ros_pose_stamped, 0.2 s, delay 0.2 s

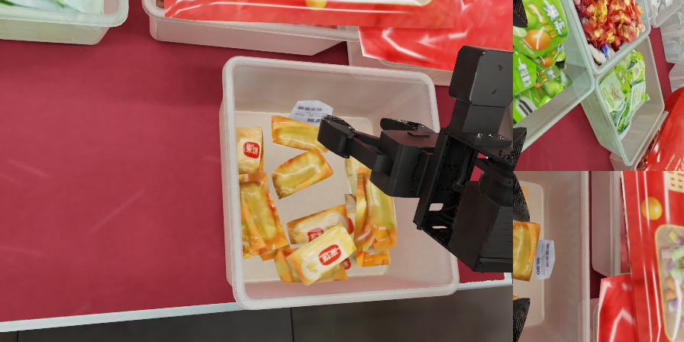R 336 -136 142, 57 -1 -82, -2 -100 0, 75. L 271 541 223, 70 -44 -57, -52 -85 1, 92. Camera 157 198 699, 19 -33 -92, -7 -94 33
right_pose: {position: {x: 0.3357, y: -0.1360, z: 0.1419}, orientation: {x: 0.954, y: -0.008, z: 0.301, w: 0.002}}
right_gripper: {position: 0.0748}
left_pose: {position: {x: 0.2709, y: 0.5412, z: 0.2230}, orientation: {x: 0.853, y: -0.239, z: 0.446, w: 0.130}}
left_gripper: {position: 0.0924}

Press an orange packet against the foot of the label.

right_pose: {position: {x: 0.3365, y: -0.1353, z: 0.1458}, orientation: {x: 0.953, y: -0.008, z: 0.302, w: 0.002}}
right_gripper: {position: 0.0759}
